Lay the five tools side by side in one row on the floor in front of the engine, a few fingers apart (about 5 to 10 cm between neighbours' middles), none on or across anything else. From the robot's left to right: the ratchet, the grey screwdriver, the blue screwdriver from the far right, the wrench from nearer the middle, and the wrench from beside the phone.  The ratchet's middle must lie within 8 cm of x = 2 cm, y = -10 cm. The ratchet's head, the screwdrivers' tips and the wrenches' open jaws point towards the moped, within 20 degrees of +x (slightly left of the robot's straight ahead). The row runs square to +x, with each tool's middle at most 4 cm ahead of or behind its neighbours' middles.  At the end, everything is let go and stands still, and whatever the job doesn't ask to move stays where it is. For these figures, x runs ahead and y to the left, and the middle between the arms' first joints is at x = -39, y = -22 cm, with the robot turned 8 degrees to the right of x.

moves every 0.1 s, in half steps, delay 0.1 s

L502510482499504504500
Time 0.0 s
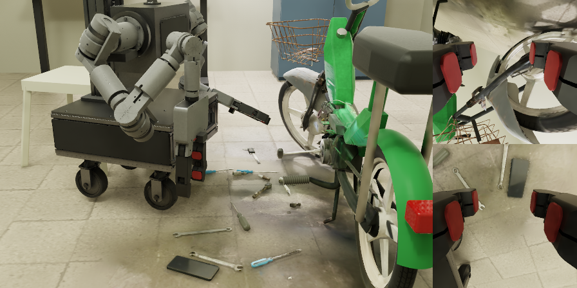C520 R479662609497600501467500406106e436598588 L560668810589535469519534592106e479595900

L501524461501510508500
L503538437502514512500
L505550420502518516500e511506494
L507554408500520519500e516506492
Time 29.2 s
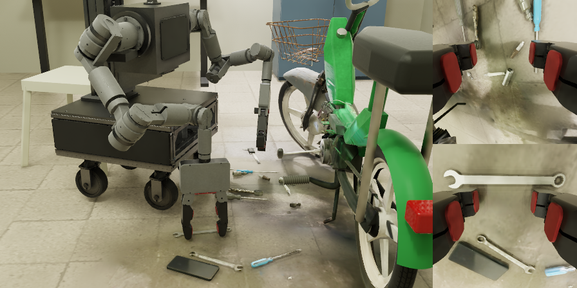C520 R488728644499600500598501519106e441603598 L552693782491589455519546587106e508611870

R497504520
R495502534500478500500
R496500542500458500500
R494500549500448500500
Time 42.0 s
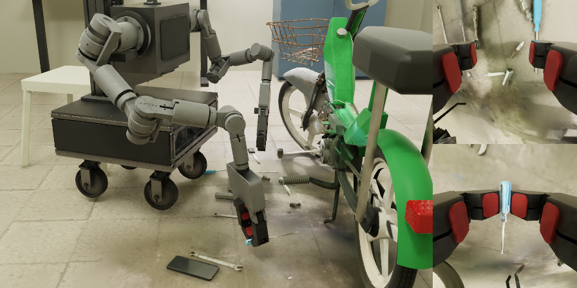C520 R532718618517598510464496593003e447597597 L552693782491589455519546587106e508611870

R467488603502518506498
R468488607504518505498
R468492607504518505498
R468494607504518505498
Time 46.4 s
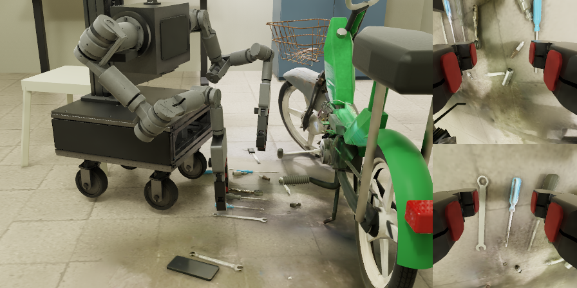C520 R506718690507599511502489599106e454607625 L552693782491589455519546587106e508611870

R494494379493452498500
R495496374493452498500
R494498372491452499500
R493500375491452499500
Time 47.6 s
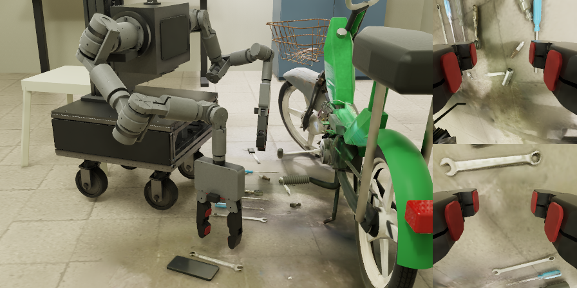C520 R502721617500600500415500553106e443592589 L552693782491589455519546587106e508611870

R499504467498488501500
R499500492e494508502
Re492510503
hold
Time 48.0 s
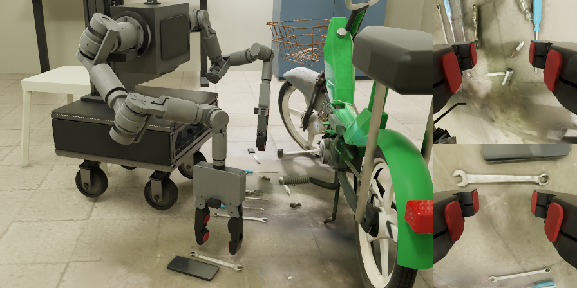C520 R502721614500600500412500548106e441592588 L552693782491589455519546587106e508611870

hold
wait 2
R495500493495500504500
R493500486489500506500
R490500478482500509500
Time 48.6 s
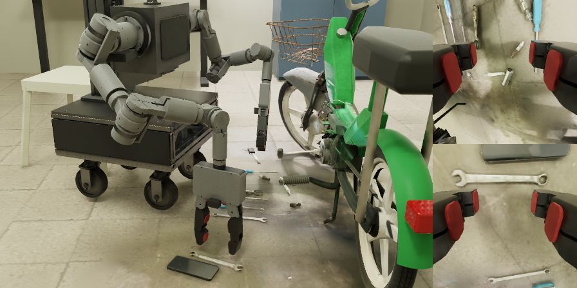C520 R501721612498600496412500548106e444592591 L552693782491589455519546587106e508611870

R486500473475500513500
R485498471474500516500
R487498471475500513500e542518563
R485500471475500513500e535522568
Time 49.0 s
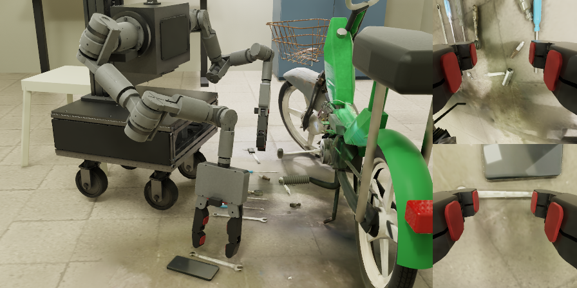C520 R499721605488597478412500548106e453593601 L552693782491589455519546587106e508611870

R482502475476500515500
R487506475477498513500
R487510477479498512500
R491520486486500507500
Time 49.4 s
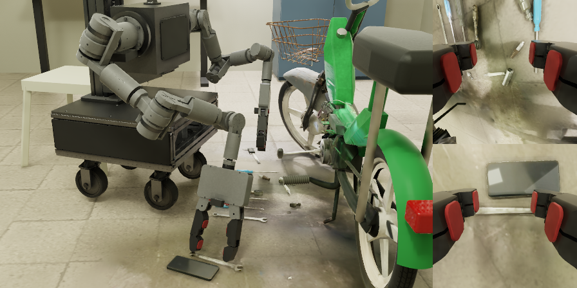C520 R496722599479590461412500548106e460596615 L552693782491589455519546587106e508611870

R497528499493500505500
R499524503
R501514504e494512513
R503506508e494510506
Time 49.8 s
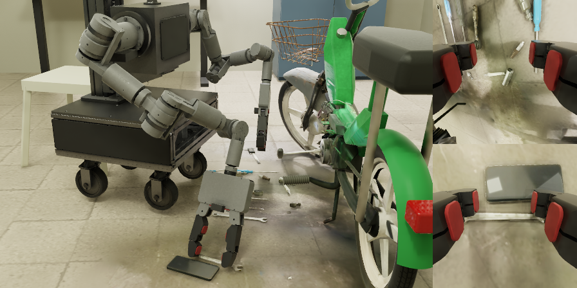C520 R495726598477588459412500548106e462598624 L552693782491589455519546587106e508611870

R507504512e498506507
R512504521505496496500e497502491
R515504529509494495500e490502472
R515502531511492496500
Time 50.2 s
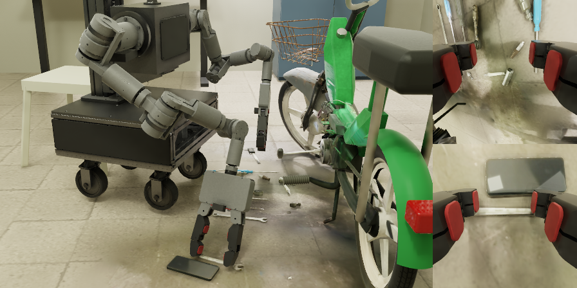C520 R497727601480589460411500546106e461599624 L552693782491589455519546587106e508611870

R520500537511492494500
R523500545512492493500
R523500545512492493500
R521502546513490495500
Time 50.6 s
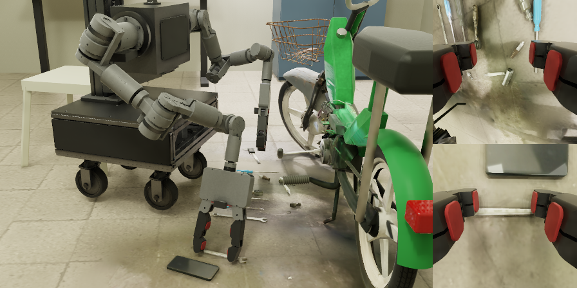C520 R501727611485593468408500540106e460599619 L552693782491589455519546587106e508611870

R522502549513490495500
R522500554511490496500
R523500558509488497500
R522500560508488497500
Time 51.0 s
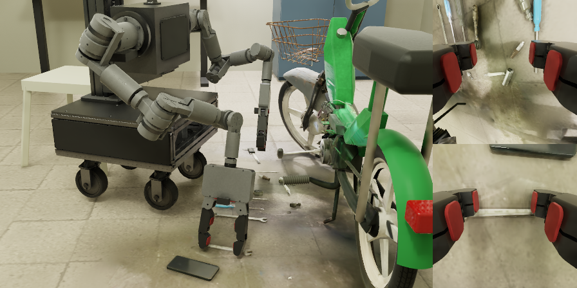C520 R506728621491596474406500533106e460599618 L552693782491589455519546587106e508611870

R523500564509488497500
R521500565508488497500
R519500563506488498500
R517500566504488499500e505508538
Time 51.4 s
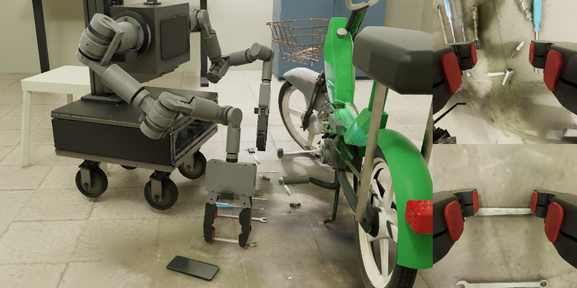C520 R510728635495598479403500524106e461599623 L552693782491589455519546587106e508611870

R515500565502488499500e509506548
R513500565502490499500
R513498565500490500500
R509500554500498500500
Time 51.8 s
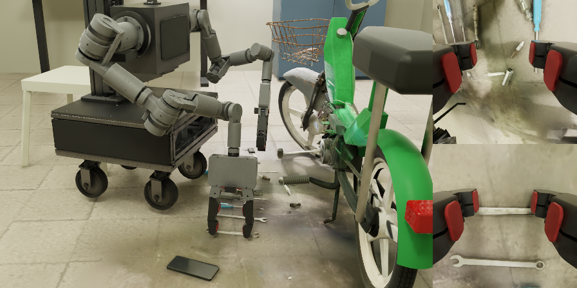C520 R514727647497598479401500517106e463599632 L552693782491589455519546587106e508611870

R506500547500504500500
R505500530
R503500525502504499500
R501492508
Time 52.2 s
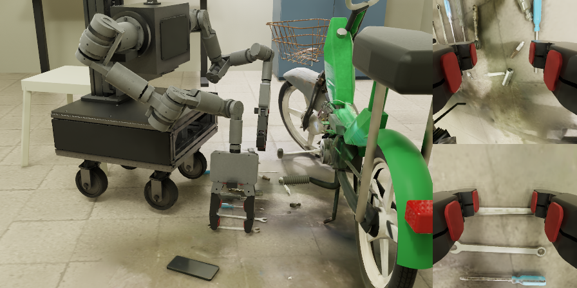C520 R515727654496598479402501519106e465598639 L552693782491589455519546587106e508611870

R499484496
R498470494
R499460496
R501464497
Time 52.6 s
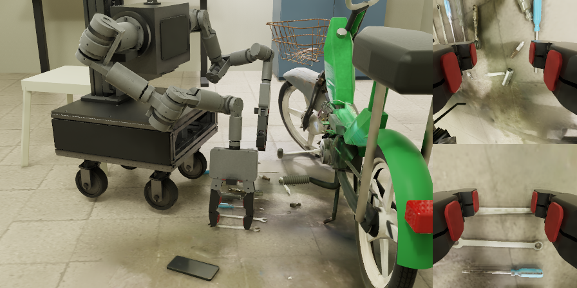C520 R514722655496598480402500520106e465597637 L552693782491589455519546587106e508611870

R501470497
R500482500
R500494500
hold
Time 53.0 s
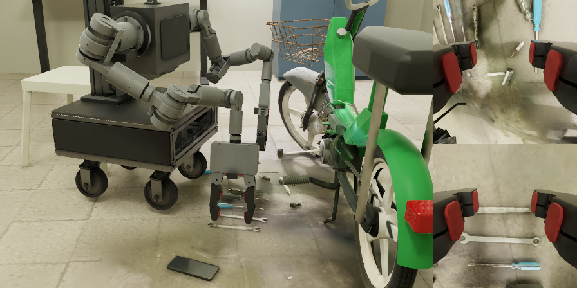C520 R515718655497598480402501519106e466595633 L552693782491589455519546587106e508611870

hold
R491482488504500501500
R485466476508500499500
R475446454516500496500
R468430441521500494500
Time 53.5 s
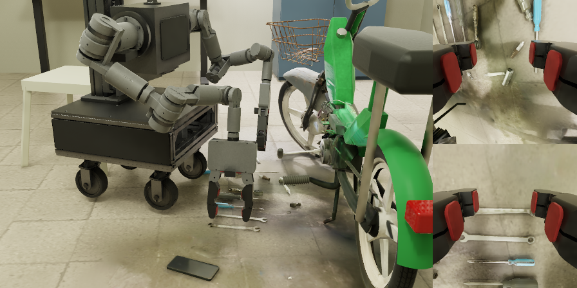C520 R511712652497599487402500519106e462595621 L552693782491589455519546587106e508611870

R462428429522502496500
R460432430524502496500e413502383
R461440433524502496500e409504401
R462450437519500495500
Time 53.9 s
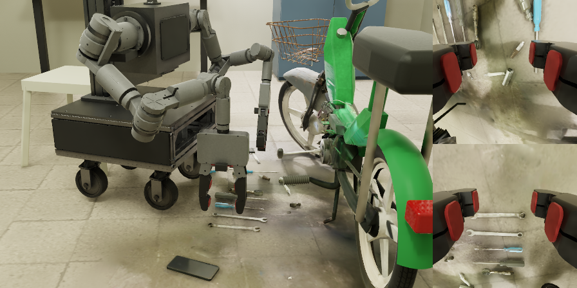C520 R504697637501600504402501520106e447594596 L552693782491589455519546587106e508611870

R470462451516500496500
R476474462514502497500
R487488481508500499500
R495496493
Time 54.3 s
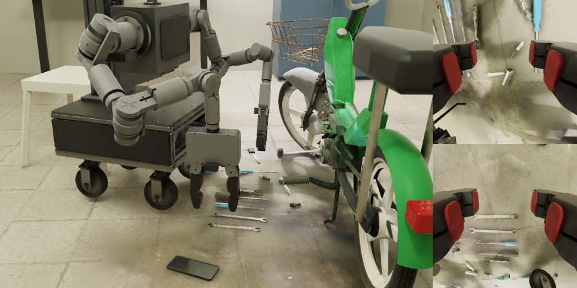C520 R499691629503599513402500520106e436593585 L552693782491589455519546587106e508611870

hold
hold
hold
hold
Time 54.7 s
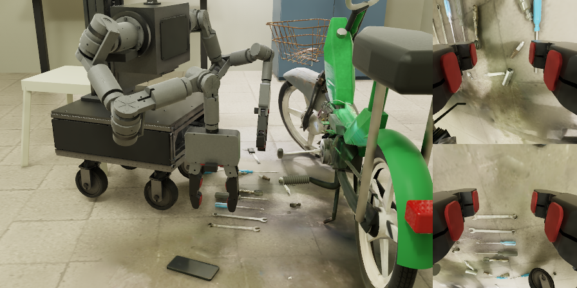C520 R499691629503599514402500520106e435593585 L552693782491589455519546587106e508611870

hold
hold
hold
hold
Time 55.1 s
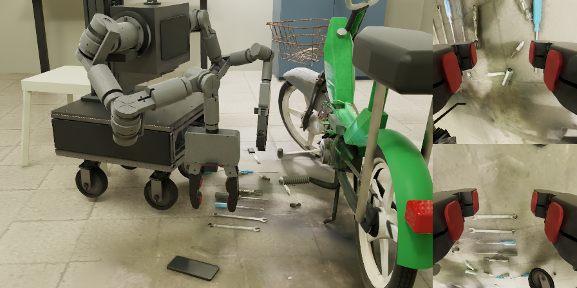C520 R499691629503599514402500520106e435593585 L552693782491589455519546587106e508611870

hold
hold
hold
hold
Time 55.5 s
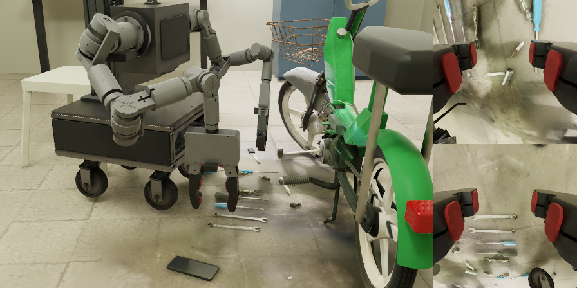C520 R499691629503599514402500520106e435593585 L552693782491589455519546587106e508611870

hold
